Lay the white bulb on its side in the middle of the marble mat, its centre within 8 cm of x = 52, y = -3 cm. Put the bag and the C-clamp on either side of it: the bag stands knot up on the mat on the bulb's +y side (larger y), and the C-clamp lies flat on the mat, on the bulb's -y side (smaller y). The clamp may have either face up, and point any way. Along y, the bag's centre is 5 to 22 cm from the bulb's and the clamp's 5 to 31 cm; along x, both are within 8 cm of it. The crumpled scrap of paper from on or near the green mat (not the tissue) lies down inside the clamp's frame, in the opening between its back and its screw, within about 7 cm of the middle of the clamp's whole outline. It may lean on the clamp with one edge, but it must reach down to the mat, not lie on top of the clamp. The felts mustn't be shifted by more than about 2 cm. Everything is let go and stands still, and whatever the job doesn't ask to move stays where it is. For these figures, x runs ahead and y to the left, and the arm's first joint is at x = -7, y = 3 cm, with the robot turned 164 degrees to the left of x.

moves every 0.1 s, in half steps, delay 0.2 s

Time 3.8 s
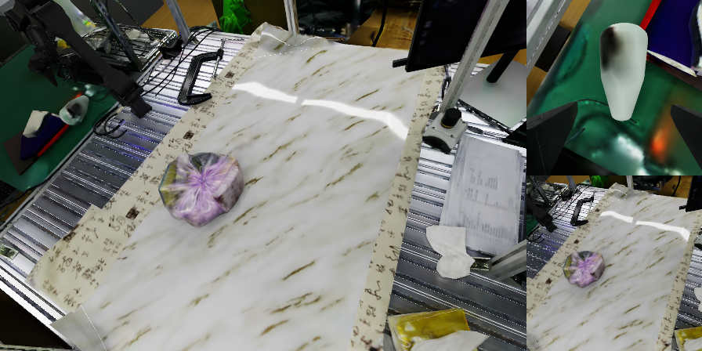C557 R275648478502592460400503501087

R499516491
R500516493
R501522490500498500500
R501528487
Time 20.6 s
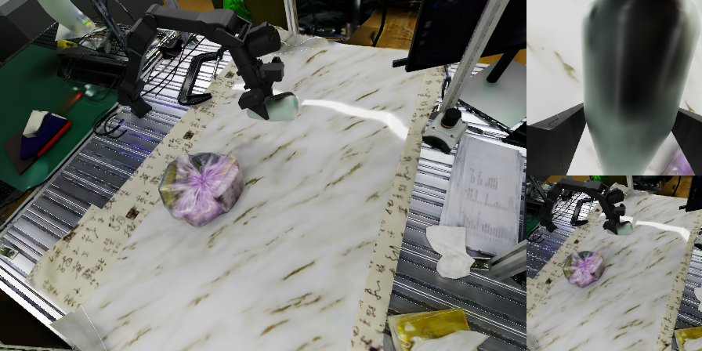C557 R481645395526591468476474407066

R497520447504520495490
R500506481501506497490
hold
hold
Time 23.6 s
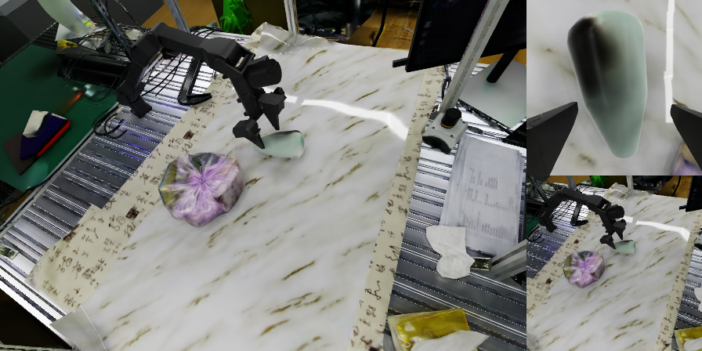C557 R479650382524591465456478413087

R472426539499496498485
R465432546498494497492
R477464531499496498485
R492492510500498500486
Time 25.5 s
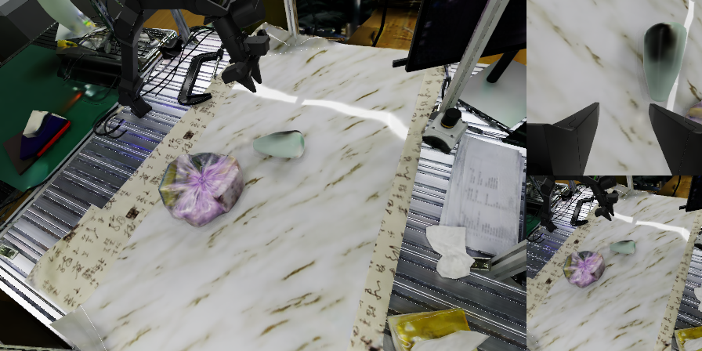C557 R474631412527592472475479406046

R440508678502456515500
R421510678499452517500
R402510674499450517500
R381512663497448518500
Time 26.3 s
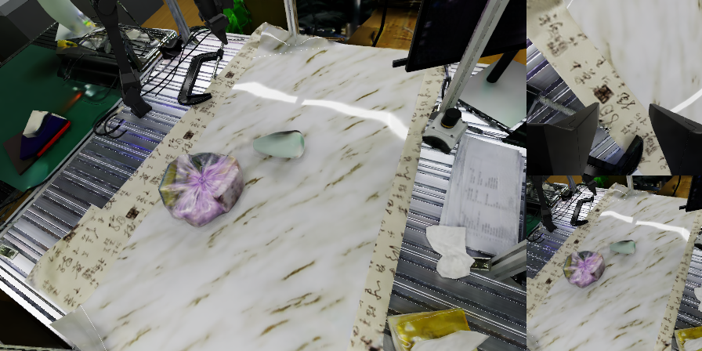C557 R440633481518598488545480413046

R329518559489444516500
R333518535488444515500
R339520512487444513500
R350522491484446512500
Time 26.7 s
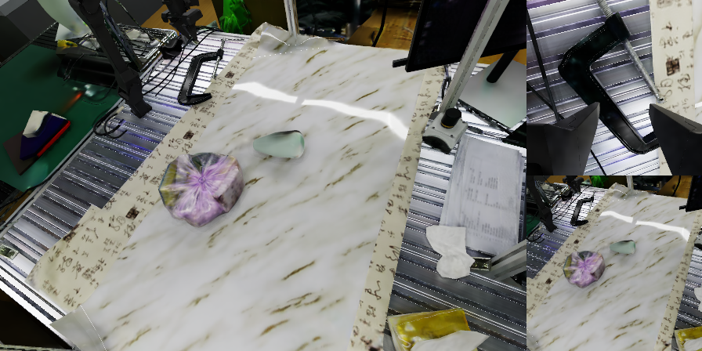C557 R407636496512598487577482439046

R364520473483448511500
R380520460484450508500
R395520450484452505500
R412520444484456505500
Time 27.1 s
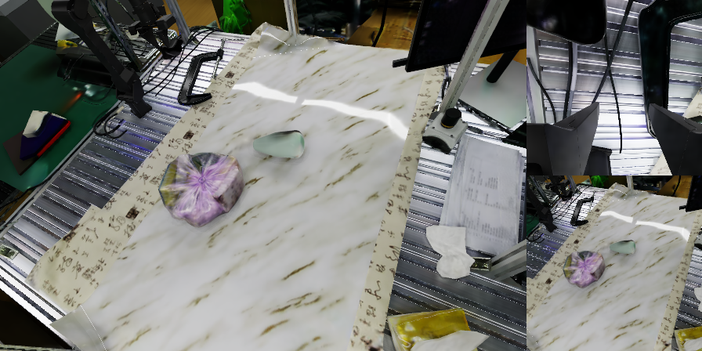C557 R381639495511598482594484469046

R428518439486460504500
R443518439487462501500
R455518443488466500500
R466516450488470500500
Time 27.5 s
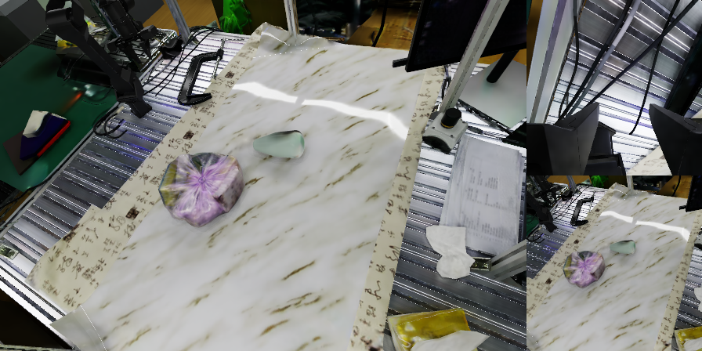C557 R363642484514596476599486501046

R478514457490476499500
R485510465493480500500
R491506475496486500500
R495504484496492500500
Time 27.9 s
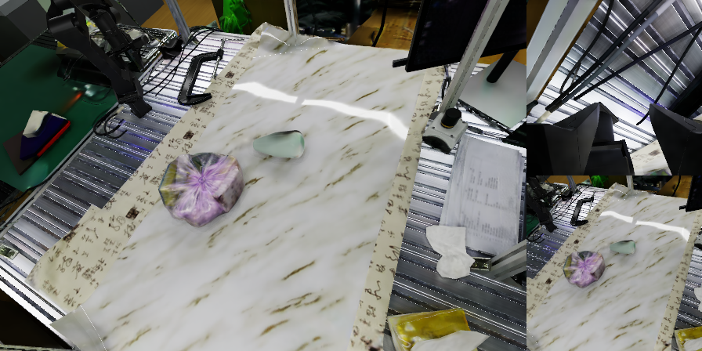C557 R355645474521594473596486525046

R498502494
hold
hold
hold
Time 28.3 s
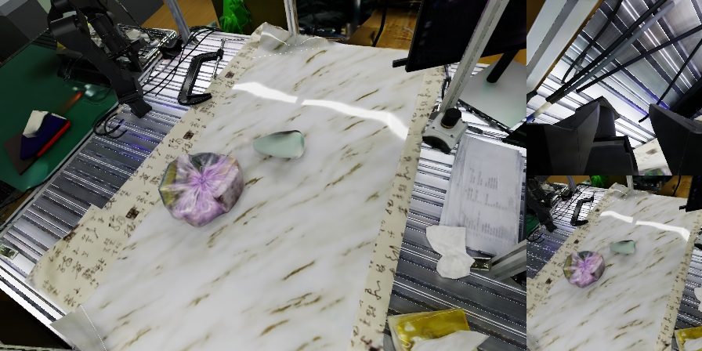C557 R354646471522593472595487530046

hold
R499500498
R495500503502496499500
R493500507503492501500
R486500509503488501500
R480500513504486502500
R475500516505482504500
R470500517505480504500
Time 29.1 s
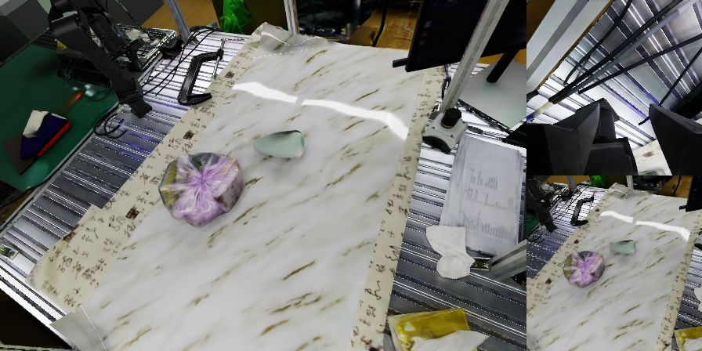C557 R353646472523594474593487535046

R465498515507476503500
R456498516508472505500
R449500513506470506500
R444500512506468506500
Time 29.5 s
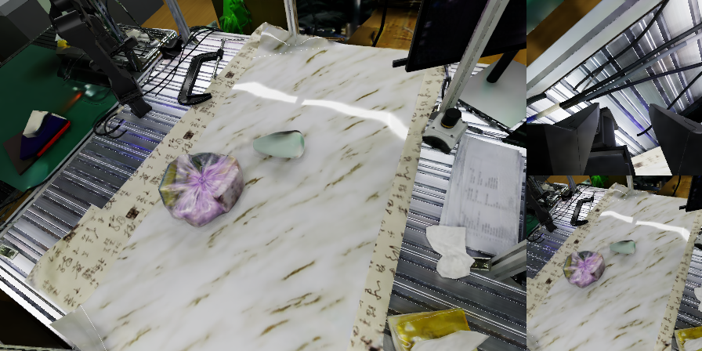C557 R346646475524595481586487549046

R438498506507466507500
R430496502508462509500
R426498495508460509500
R420498487508458509500
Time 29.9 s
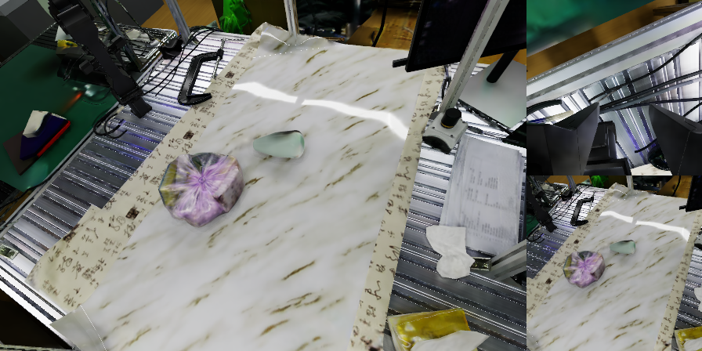C557 R335646477524597491573488567046

R417496477506456510500
R412496466505454511500
R411496452504452514500
R412496440504450514500
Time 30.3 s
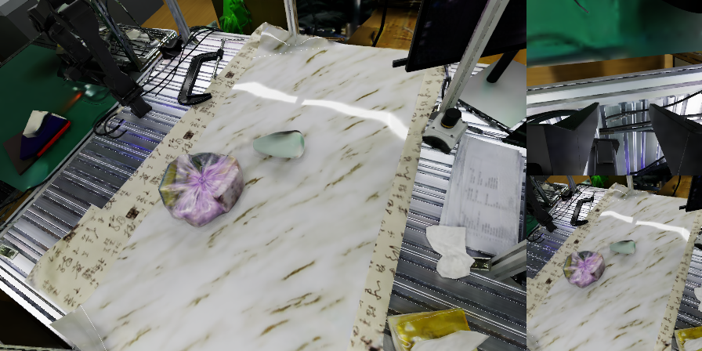C557 R320646473518598502551489585046

R413494427502448515500
R417494413501448513500
R424494399500448514500
R433492384498446515500
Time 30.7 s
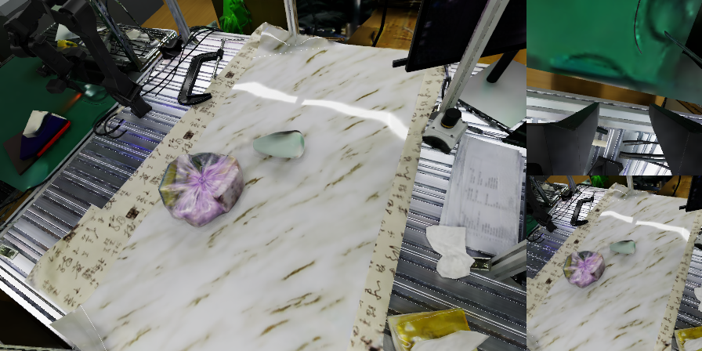C557 R303645461507599509520490598046

R445492372496444517500
R457492361495444515500
R472492352494444513500
R490492343494444513500
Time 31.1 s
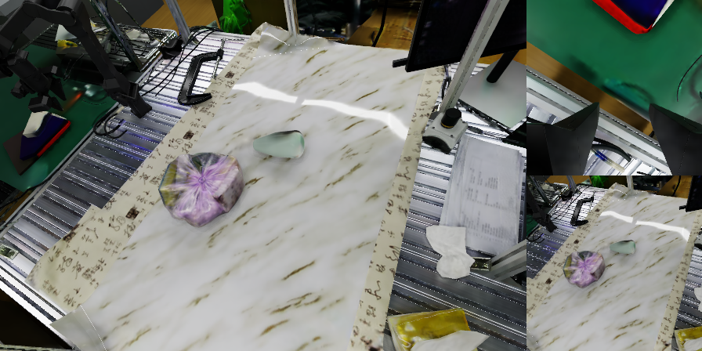C557 R290644438494600507483492598046

R509490338491444513500
R526490336489444512500
R545488336489444512500
R566488339488442510500
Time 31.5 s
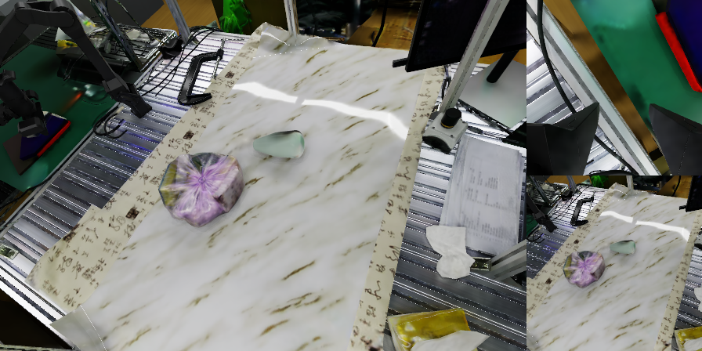C557 R289643407484599498447493584046

R584488345486444509500
R603488352485446507500
R619488363487446506500
R634488375487446506500
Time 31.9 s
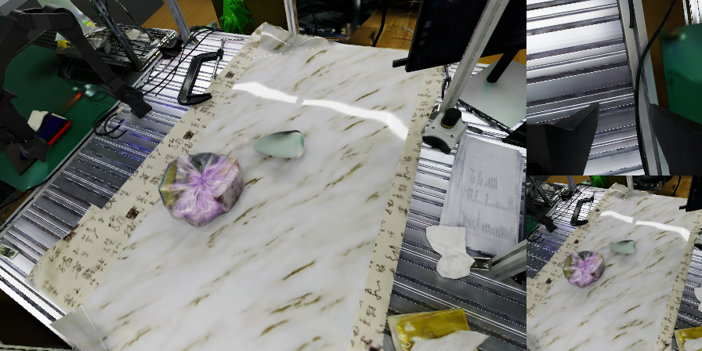C557 R303641376481597482419495558046

R647486388486448504500
R655488404487448501500
R661488422487450501500
R668488436487452499500
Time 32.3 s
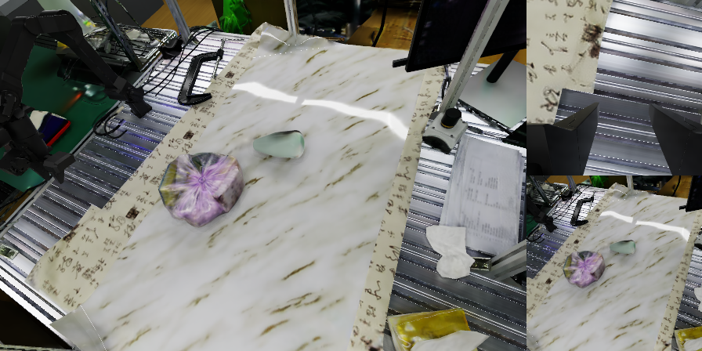C557 R330639352488594467403496525046

R670486451487454499500
R667486468489456498500
R666488482488456496500
R660488495488460496500
